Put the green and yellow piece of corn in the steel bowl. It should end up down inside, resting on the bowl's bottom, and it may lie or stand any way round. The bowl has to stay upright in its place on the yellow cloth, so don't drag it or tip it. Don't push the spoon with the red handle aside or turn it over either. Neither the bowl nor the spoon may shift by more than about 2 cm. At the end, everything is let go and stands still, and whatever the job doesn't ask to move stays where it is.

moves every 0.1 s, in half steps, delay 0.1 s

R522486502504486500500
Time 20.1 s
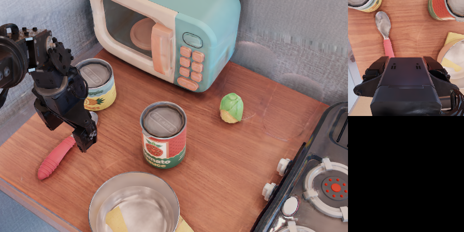C553 R465631341507600501421505561056

R545470504508472499500
R565466508508476499500
R574464515510482499500
R574466515510484499500
R572474515508482499500
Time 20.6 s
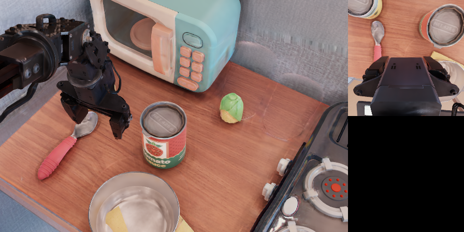C553 R477626343506599508409503540056

R574482519506482499500
R574490519504484500500
R572496519504482500500
R572498521506482499500
R571502523504482500500
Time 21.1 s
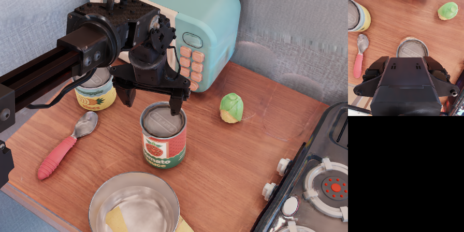C553 R494622348505599516402501521056

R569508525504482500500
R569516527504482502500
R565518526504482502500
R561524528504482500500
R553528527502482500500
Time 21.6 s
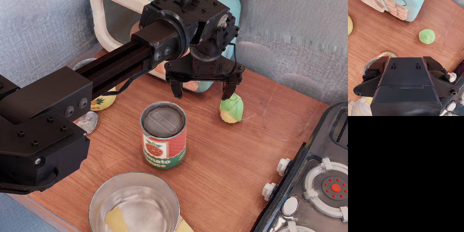C553 R511625356501598521400501502056

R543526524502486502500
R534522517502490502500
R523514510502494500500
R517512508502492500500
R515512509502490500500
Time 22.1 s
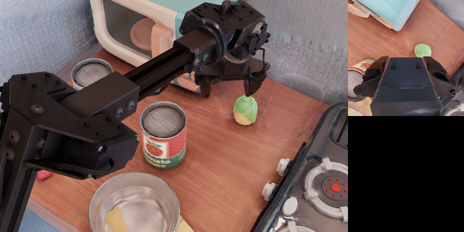C553 R519630361498597524401500490056

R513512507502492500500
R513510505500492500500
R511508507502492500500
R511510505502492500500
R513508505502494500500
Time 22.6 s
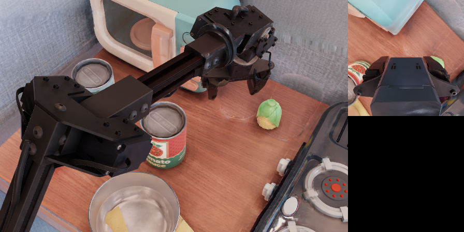C553 R521634364496597525402501481056

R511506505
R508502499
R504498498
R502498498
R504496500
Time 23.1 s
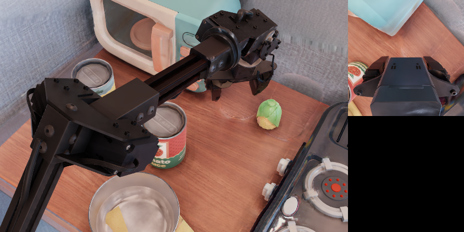C553 R522635365495596526402501479056

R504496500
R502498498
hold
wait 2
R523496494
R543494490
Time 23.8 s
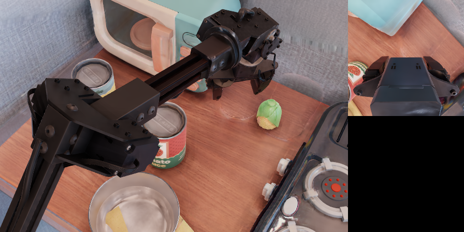C553 R523634365495597526402501479056

R549496487
R537500488
R525504493
R520504498
R518506496
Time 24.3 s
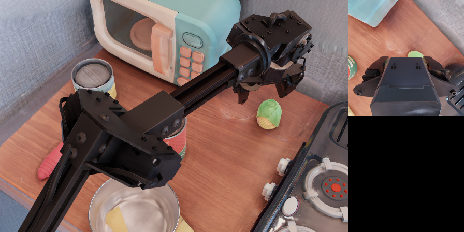C553 R532634362496597526402501479056

R518506494
R516504496
R514504497
R512504497
R512502497
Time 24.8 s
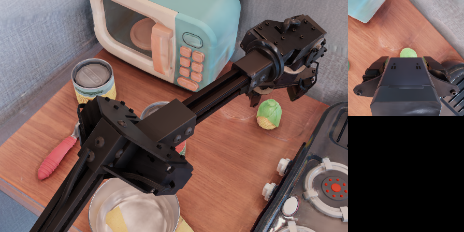C553 R536634361496597526402501479056

R506502499
hold
hold
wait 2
R501518506
R501532512
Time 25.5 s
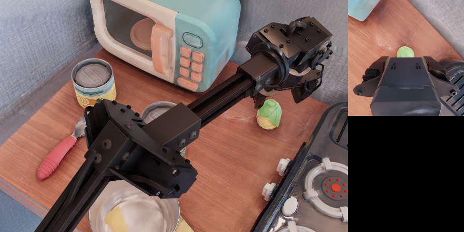C553 R537635361496597526402501480056

R499530510
R497526508
R499522508
R497522508
R497522506
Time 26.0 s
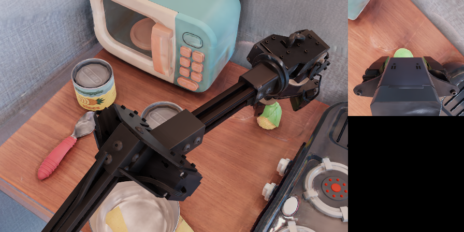C553 R538641362495597525402500480056

R497516506
R495518507
R495518507
R494518505
R494516505
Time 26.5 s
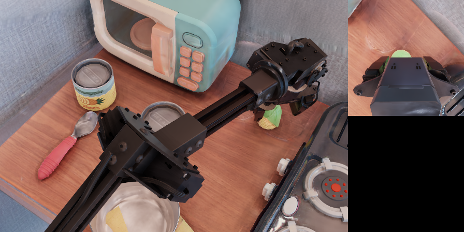C553 R539645362496597526402501481056

R494510505500496500460
R494504505500496500460
R494502505500500500460
R494504505500500500467
R494500505500500500467
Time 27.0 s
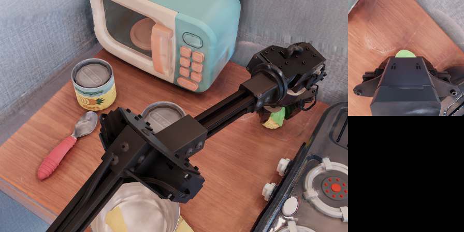C553 R539646362495597526402501479035

R494502505500498500467
R496502504
R494502503
R496500502
hold
hold
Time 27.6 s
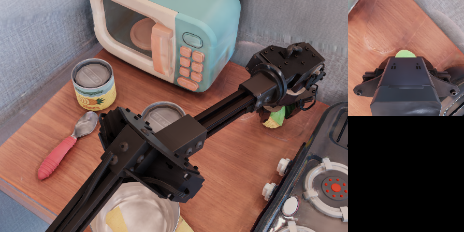C553 R539646363496596526402501480035

R498468496
R499436492
R486424475
R476412462
R467424455
R461444452
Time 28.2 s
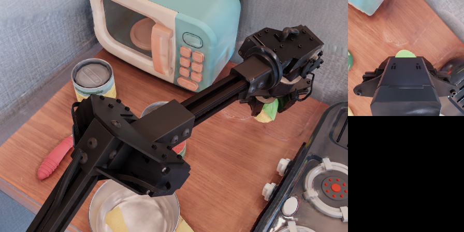C553 R533635357493597524402498478035

R459456450
R477468470
R477472470
R464480457
R455476448
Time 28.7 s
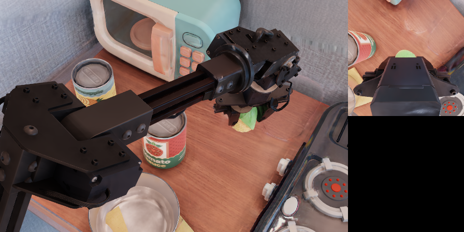C553 R523630347493597523402498478035

R477476470
R475480470
R462486458
R451486451
R473484472
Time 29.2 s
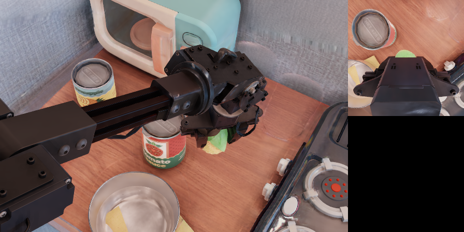C553 R512628337493597523402498479034

R473488472
R458494462
R447494453
R471488473
R473492474
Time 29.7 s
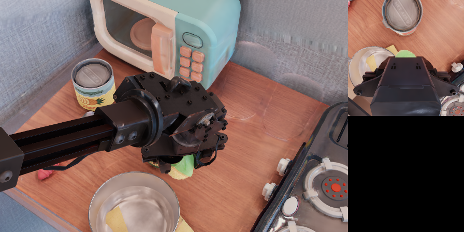C553 R501627328493597524402498479034

R465500467
R463498468
R472496477
R483494486
R487496487
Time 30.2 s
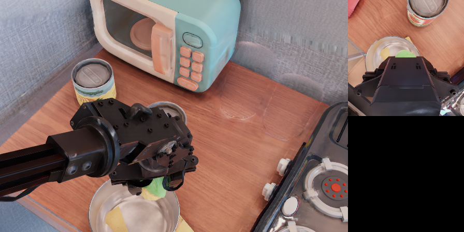C553 R493629321493597524402498479034

R487498489
R487498489
R491496493
R493496493
R491498493
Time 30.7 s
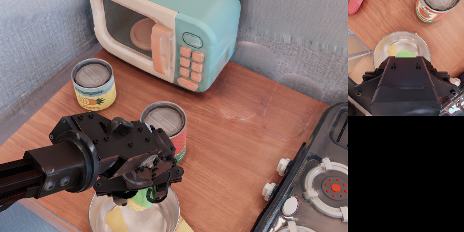C553 R489630318493597524402498478034

R493498493
R493496495
R498494498
R502494502
R504494502
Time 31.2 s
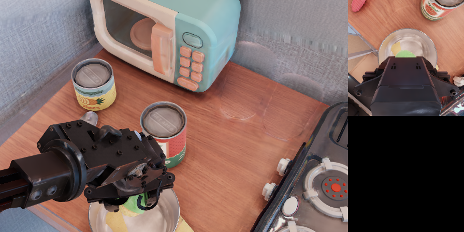C553 R487630316493597524402499478034

R504494502
R504494502
R504494502
R504496502
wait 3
R500522502
R500540504
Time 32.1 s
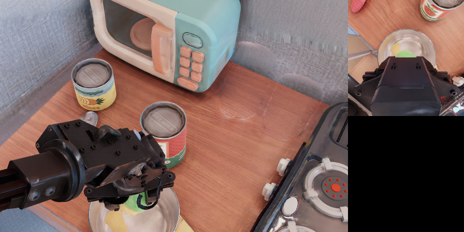C553 R487630317495596526402501479034

R496538498
R494538499494500505490
R496534500
R494534499
R494530499
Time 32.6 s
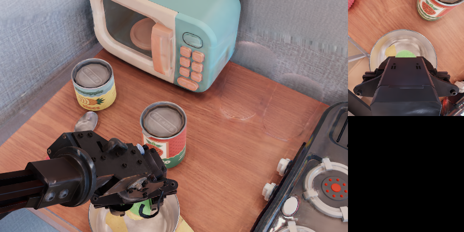C553 R488637318497596527402502480034

R494526499
R494520497
R494518497
R494522497
R496524498
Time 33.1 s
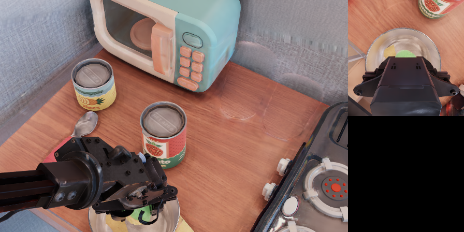C553 R488640318497596527402502480034

R494518497
R494510497
R494508499
R494508499
R496506498
R496506496
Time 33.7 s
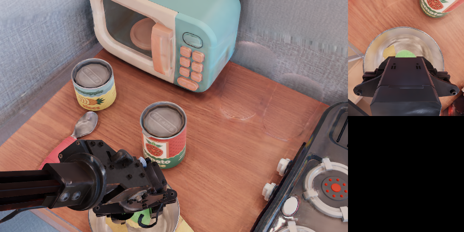C553 R488642318496596526402502480034

R496506498
R498504498
hold
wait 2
R500500500500500500517
R500500500500500500517
